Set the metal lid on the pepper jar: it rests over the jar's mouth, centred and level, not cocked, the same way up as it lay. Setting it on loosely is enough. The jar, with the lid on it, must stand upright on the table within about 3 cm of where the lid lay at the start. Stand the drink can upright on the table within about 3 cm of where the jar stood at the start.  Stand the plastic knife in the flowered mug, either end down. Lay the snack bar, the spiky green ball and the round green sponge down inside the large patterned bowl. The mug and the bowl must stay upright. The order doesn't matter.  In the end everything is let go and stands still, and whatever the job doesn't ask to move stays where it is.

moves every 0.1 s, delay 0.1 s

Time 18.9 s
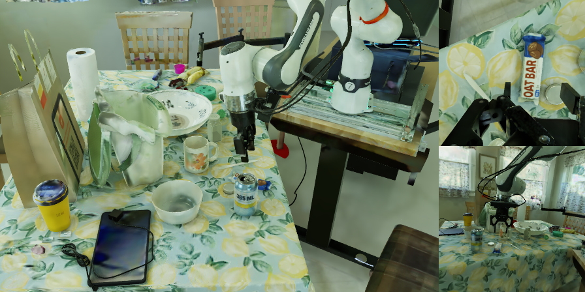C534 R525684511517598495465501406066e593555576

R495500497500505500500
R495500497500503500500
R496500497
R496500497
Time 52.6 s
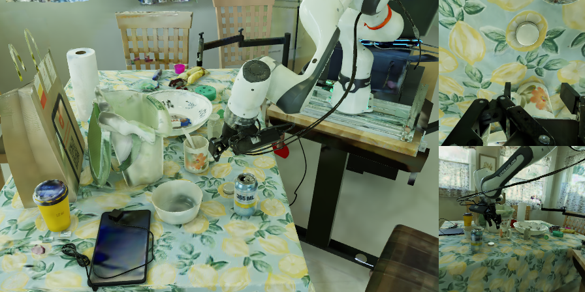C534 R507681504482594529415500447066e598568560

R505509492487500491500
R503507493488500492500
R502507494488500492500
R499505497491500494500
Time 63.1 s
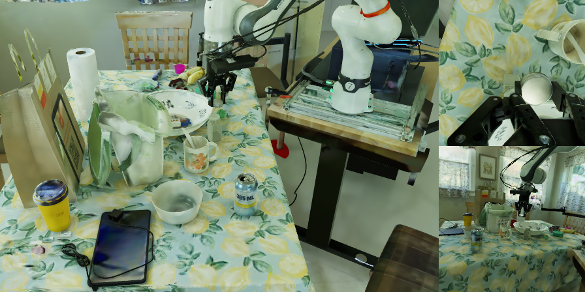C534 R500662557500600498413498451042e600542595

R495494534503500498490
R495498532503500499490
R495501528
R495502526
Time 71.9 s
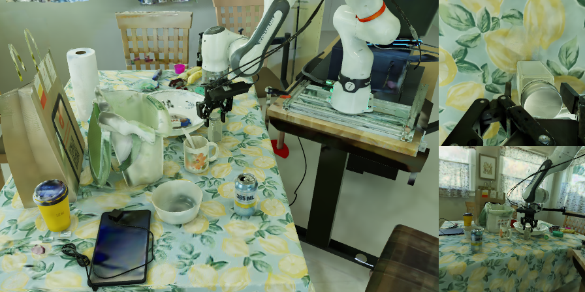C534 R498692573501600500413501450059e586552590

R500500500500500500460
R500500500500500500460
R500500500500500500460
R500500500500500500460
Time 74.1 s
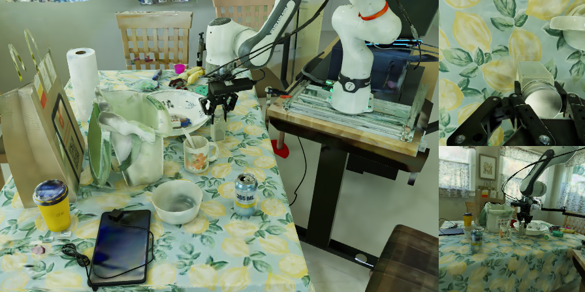C534 R502681558500600498407499463043e593547589

R527482480503510498490
R524484478503510499490
R523485476503510499490
R523485469503511498490
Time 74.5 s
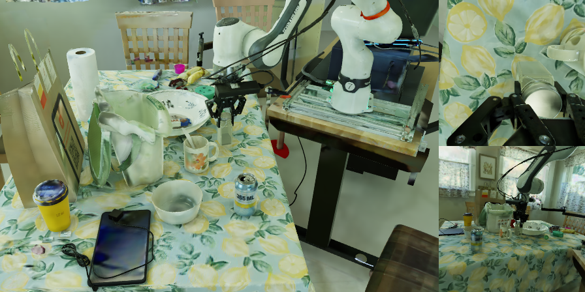C534 R507678547500600497404499471043e597546587

R520487476503508498490
R515488472503508499490
R512491469503509499490
R510493463503510499490
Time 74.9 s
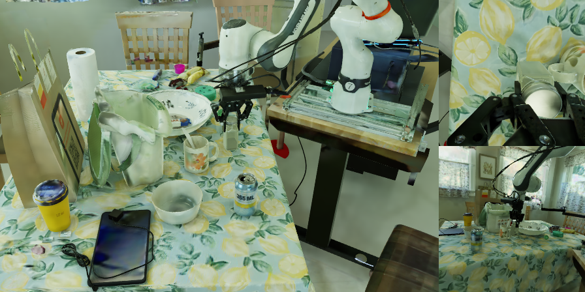C534 R512677538500600497402499478043e599546585

R507498458504510499490
R504503454504509499490
R501506460504508499490
R498509460504508498490
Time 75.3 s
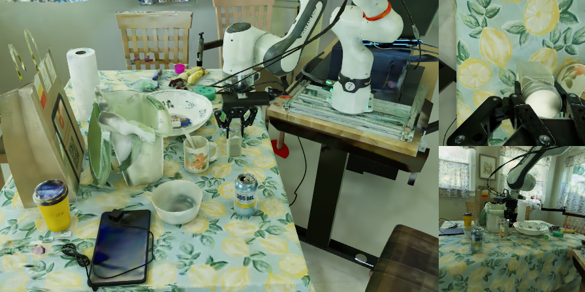C534 R514676525500600497401499485043e600548580

R496510459503509498490
R496507467503508498490
R495509466503508499490
R495510465503507499490
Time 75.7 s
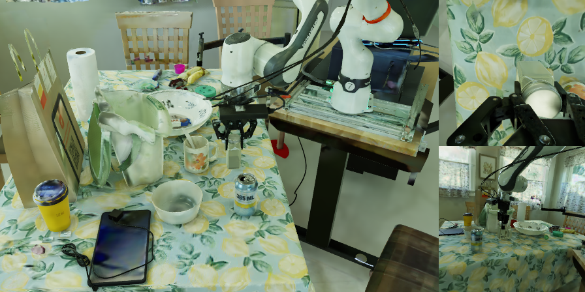C534 R513680514500600498401500490043e597554574

R495512465502507499490
R495513467502507499490
R497509477503506499490
R498510483503506499490
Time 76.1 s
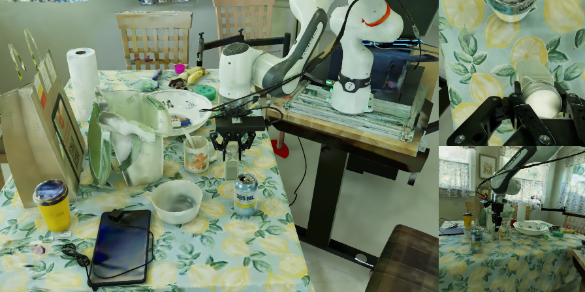C534 R511684504500600498400500494043e595561568

R499509486503506499490
R500506489502505499490
R502506492502505498490
R503506494502504498490
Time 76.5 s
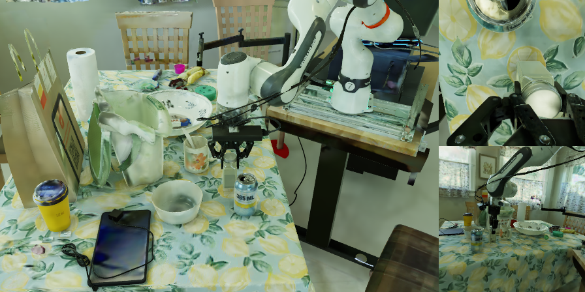C534 R510688501500600498400500496043e593565565

R503503496502504499490
R503502497502504499490
R503501498502504499490
R503502498502503499490
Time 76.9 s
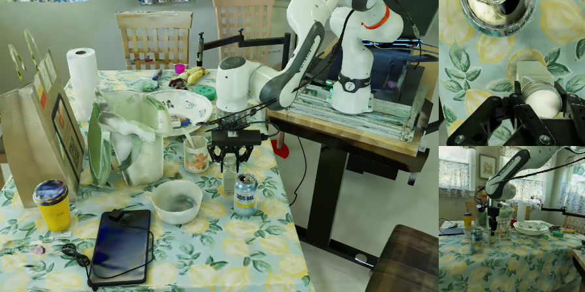C534 R510691500500600498400500497043e593567564

R503502498502503499490
R503502498502503499490
R503502498502503499490
R503501498502503499490
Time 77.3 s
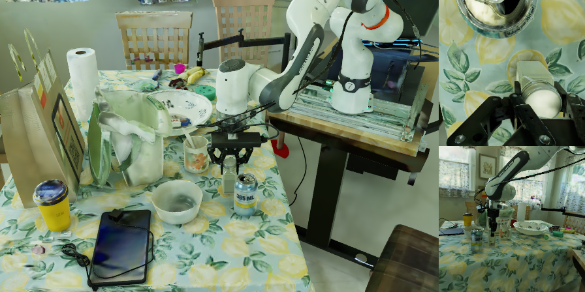C534 R510692500500600499400500497043e592568563

R503501499502503499490
R504501499502503499490
R504501499502503499490
R504501499502503499514
R504501499502503499506
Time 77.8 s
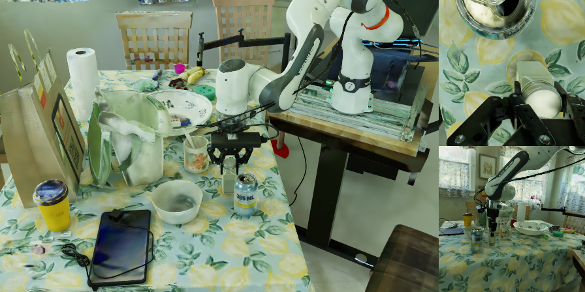C534 R509692500500600499400500497043e592568563

R504501500502503499506
R503500500
R502499500
R501497501
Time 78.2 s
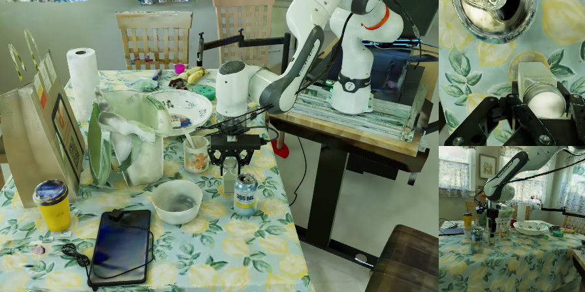C534 R510693499501600499400501500049e592569563

R500498502
R499498503
R499498503
R499498503
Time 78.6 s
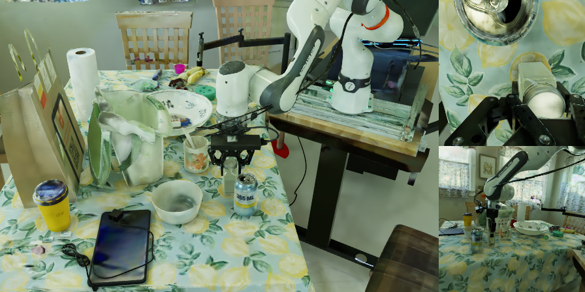C534 R510693499502600500400502501049e592569563

R500499502500499501539
R500499501500499501539
R500499501500499501536
R500499501500499501526
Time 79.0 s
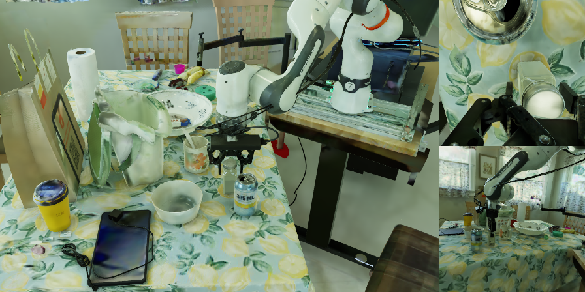C534 R510693499501600500400501501067e593569562

R500499502500500500516
R500499501500500500507
hold
hold
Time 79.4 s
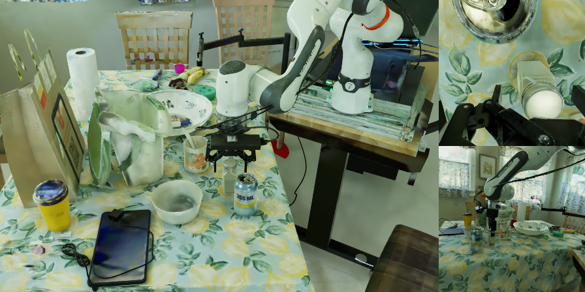C534 R510692499501600500400501500088e593569563

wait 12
R500491500500499500500
R500481500
R502470496500494500500
R505463494501490500500
R510460484502484499500
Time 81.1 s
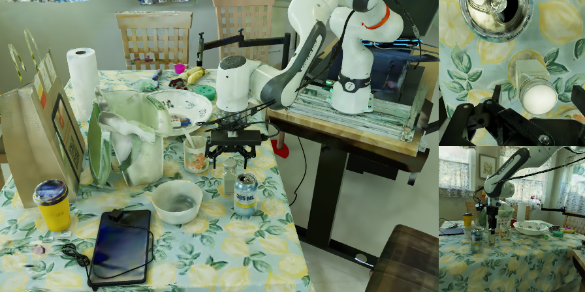C534 R510688499500600500400500498088e594567564

R515460475503480499500
R517464466502478499500
R517468461502477499500
R515474462501478499500
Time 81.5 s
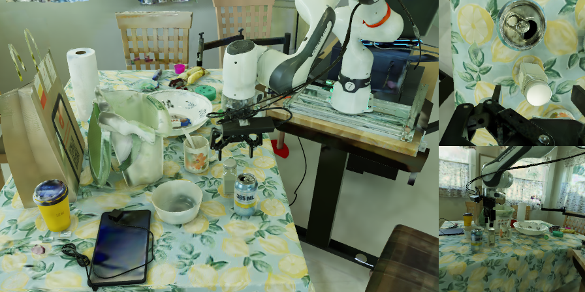C534 R514675492500600502402500481088e597563565

R513477463501479499500
R509484470500483499500
R505489477500486499500
R503494483500489499500
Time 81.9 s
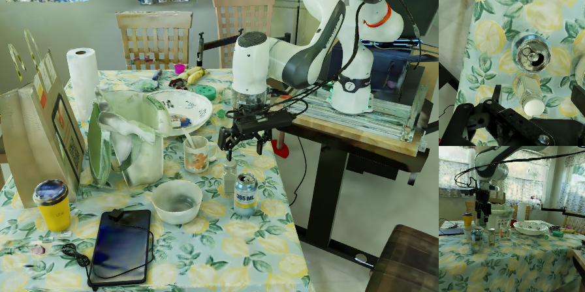C534 R519667483499600502407500464088e598562564

R501498486500491499500
R500500489500493499500
R500500489500493499500
R500500489500492499500
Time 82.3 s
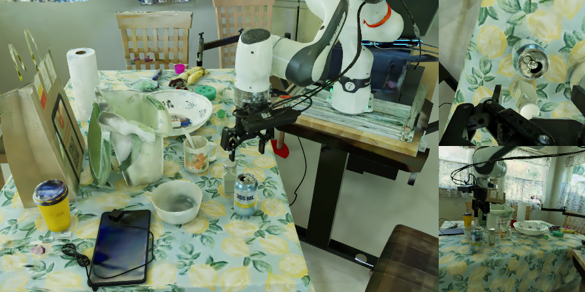C534 R521665480499600501409500458088e599562564

R501500488500492498500
R500501489500492498500
R499502490500492498500
R498503492500494499500
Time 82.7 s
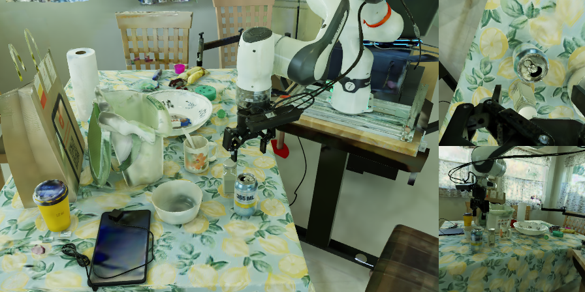C534 R522664478500600500412500453088e599563564

R497504493500495499500
R497505494500496499500
R496505495500497499500
R496505495
